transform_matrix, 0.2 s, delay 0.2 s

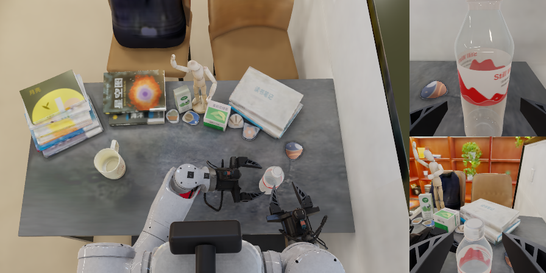R 234 -227 229, 97 16 -21, 16 -99 1, 53. L 287 -174 107, 5 -95 -31, -100 -6 1, 90. Camera 13 -9 1305, 34 1 -94, -1 -100 -2
right matrix: 0.202 0.165 0.965 0.234 0.039 -0.986 0.160 -0.227 0.979 0.005 -0.205 0.229; gripper: 0.053
left matrix: 0.024 -0.998 0.054 0.287 -0.310 -0.059 -0.949 -0.174 0.950 0.006 -0.311 0.107; gripper: 0.090

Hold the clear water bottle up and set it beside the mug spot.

right matrix: 0.215 0.091 0.972 0.243 0.023 -0.996 0.088 -0.221 0.976 0.004 -0.217 0.226; gripper: 0.052
left matrix: 0.019 -0.998 0.054 0.289 -0.308 -0.057 -0.950 -0.197 0.951 0.001 -0.309 0.101
